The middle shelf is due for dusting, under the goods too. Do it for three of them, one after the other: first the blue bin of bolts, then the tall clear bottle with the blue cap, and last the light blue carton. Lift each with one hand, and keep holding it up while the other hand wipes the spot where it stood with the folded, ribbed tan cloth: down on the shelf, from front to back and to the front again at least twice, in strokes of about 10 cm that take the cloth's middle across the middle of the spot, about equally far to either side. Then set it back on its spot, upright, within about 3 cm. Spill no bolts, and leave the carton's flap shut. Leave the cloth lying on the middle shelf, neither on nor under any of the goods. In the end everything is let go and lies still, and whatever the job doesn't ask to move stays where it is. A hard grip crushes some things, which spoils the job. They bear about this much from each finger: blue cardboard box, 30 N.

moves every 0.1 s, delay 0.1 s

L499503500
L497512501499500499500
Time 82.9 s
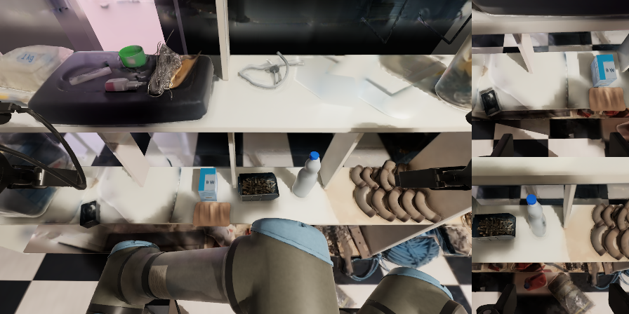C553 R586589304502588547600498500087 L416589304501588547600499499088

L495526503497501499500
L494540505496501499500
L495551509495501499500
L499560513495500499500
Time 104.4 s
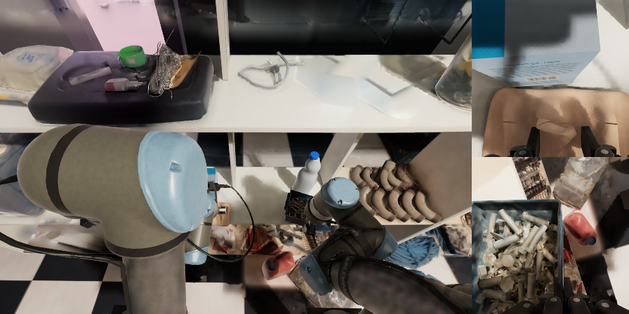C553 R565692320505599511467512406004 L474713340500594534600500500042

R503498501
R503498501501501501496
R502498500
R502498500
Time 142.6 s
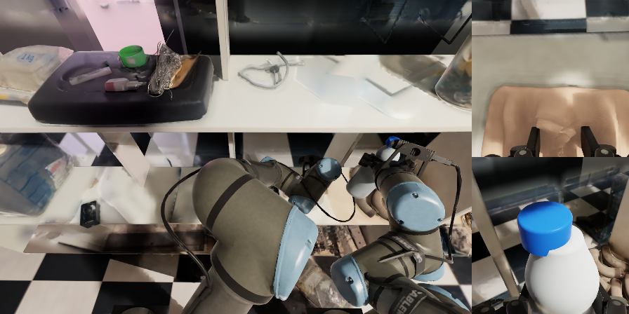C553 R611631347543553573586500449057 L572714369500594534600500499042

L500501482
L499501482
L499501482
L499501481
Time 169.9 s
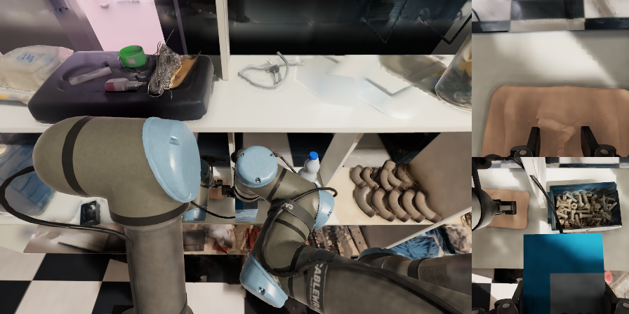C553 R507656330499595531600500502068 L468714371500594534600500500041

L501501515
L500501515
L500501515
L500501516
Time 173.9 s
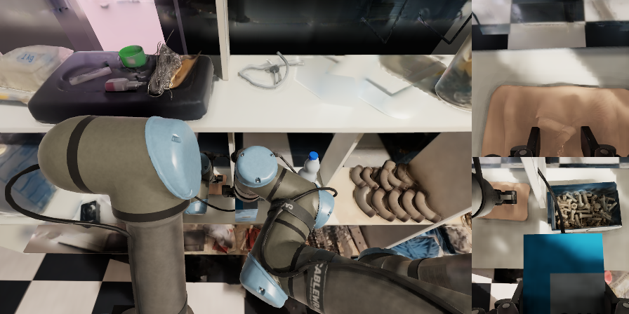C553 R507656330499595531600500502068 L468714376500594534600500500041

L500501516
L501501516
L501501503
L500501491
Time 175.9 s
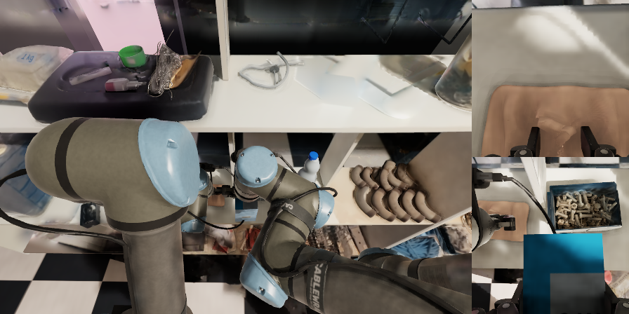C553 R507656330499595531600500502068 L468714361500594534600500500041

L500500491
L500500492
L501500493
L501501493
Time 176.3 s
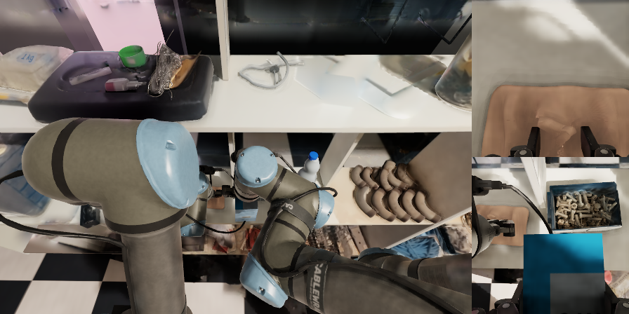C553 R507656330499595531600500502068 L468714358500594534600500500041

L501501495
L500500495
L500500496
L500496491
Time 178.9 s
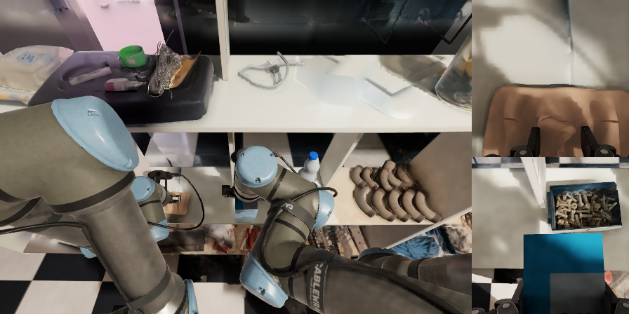C553 R507656330499595531600500502068 L423713350500594533600500500041

L482499495
L496500499
hold
hold
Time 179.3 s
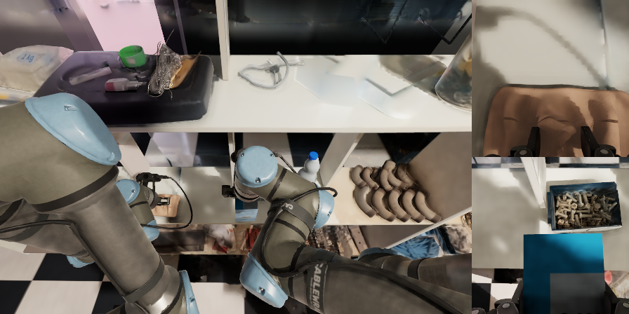C553 R507656330499595531600500502068 L418713349500594533600500500041

hold
R492503504500499500500
R471512515500494500500
R445526529500489500500
R431541536500486500500
R435546535500487500500
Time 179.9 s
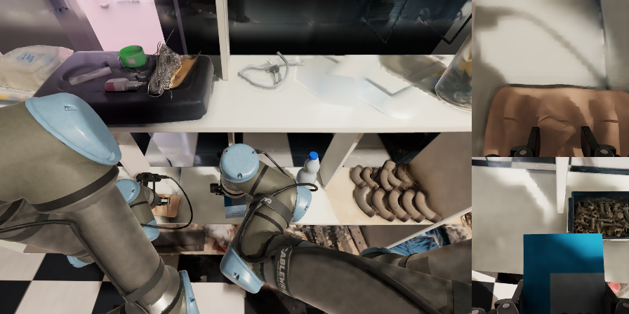C553 R491664338496595531599500513068 L418713349500594533600500500041

R455537525500490500500
R479519513500495500500
R495505504
hold
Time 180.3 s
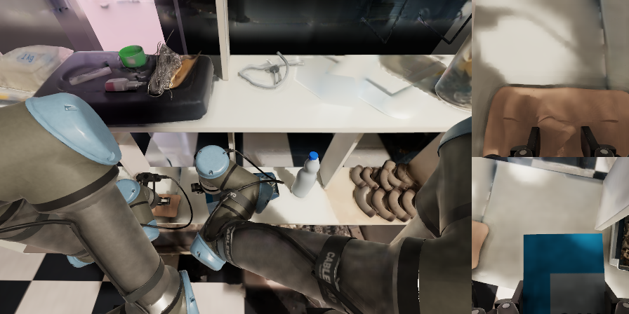C553 R480673344493595530598500522068 L418713349500594533600500500041

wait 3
R497505507500502500500
R488517523500506500500
R478533544500511500500
R474546557500514500500
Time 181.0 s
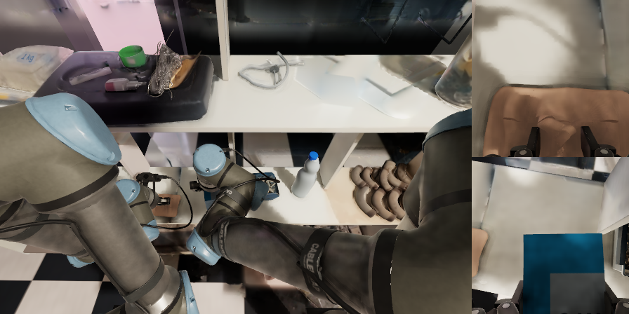C553 R476678351495595530599500515068 L418713349500594533600500500041

R479550555500514500500
R487539539500510500500
R495520519500505499500
R499505505
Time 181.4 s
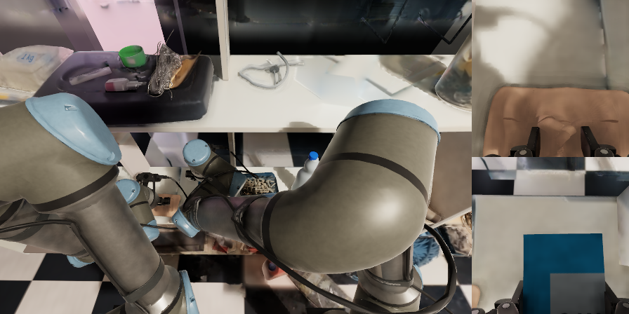C553 R470692366499595530600500503068 L418713349500594533600500500041

hold
hold
hold
R500506501 L500501500
R500512502
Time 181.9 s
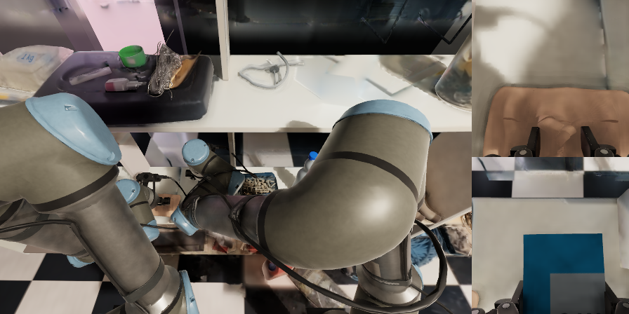C553 R470693367500595530600500502068 L418713349500594533600500500041

R500511502 L500501500
R500509502 L500501500
R500508502 L500502500
R500509503 L500502500
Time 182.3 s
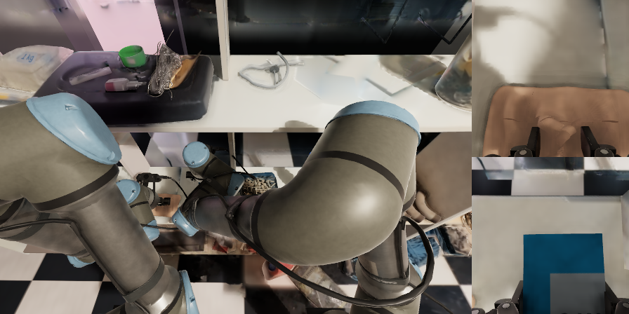C553 R470697367500595530600499502068 L418713349500594533600500500041

R500506503
R500503502501500501520 L500500500501500500514
R500501501501500501520 L500501500501500500507
R501501500500500500519 L500501499501500500507
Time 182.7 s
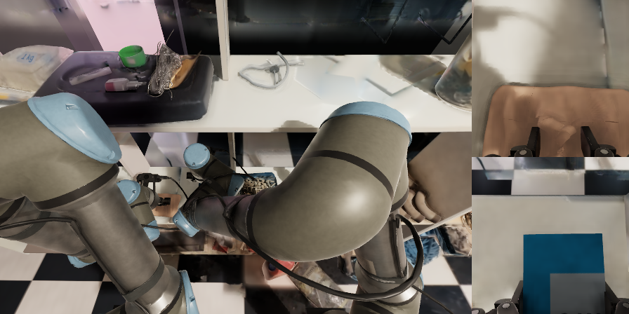C553 R470698368499595531600500502079 L418713349500594534600500500044

R501500500500500500508
hold
hold
hold
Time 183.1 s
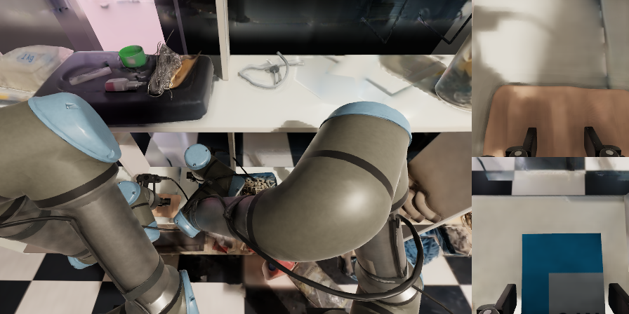C553 R470698368499595531600500502087 L418714349500594534600500500048

hold
hold
hold
hold
R500490497 L500490500
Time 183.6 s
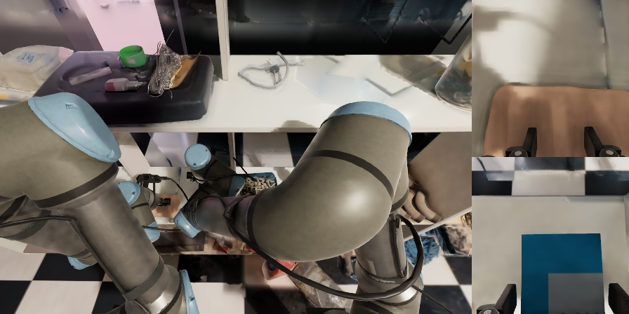C553 R470699368499595531600500502087 L418714349500594534600500500048

R500481494 L500480500
R499466489 L500465496
R499459486 L500460492
R499456485 L500457487
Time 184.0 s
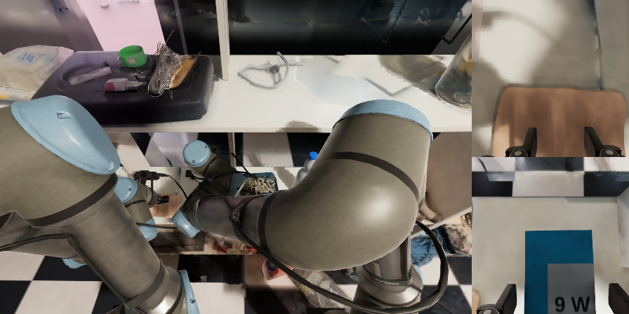C553 R470689365499595531600500502087 L418704347500594534600500500048

R499459486 L500460484
R499475491 L500475489
R499489496 L499489495
hold
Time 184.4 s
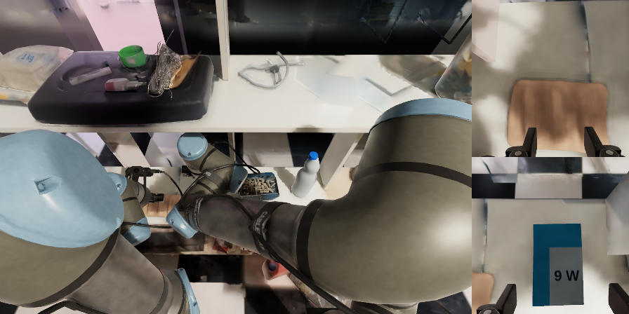C553 R470678361499595531600500502087 L418694343500594534600500500048

hold
hold
hold
hold
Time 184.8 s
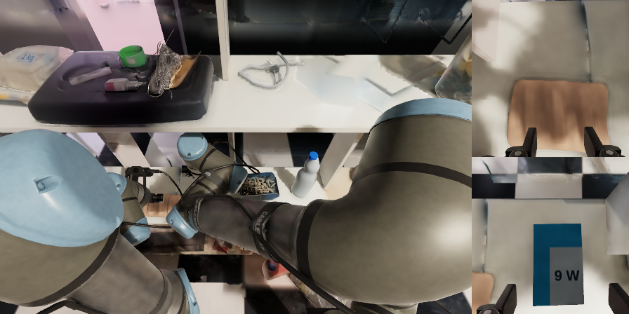C553 R470678361499595531600500502087 L418694343500594534600500500048

hold
hold
hold
hold
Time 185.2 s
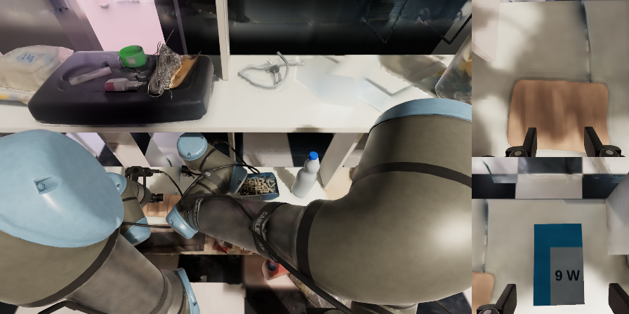C553 R470678361499595531600500502087 L418694343500594534600500500048

hold
hold
hold
hold
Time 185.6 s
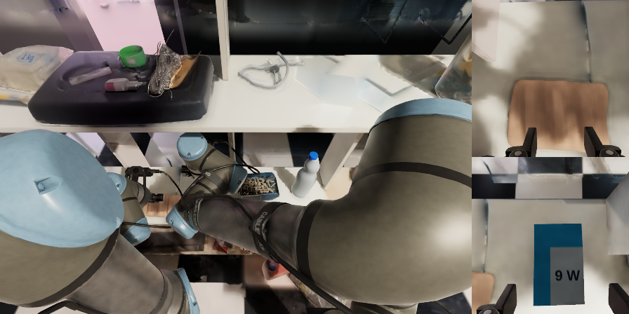C553 R470678361499595531600500502087 L418694343500594534600500500048

done
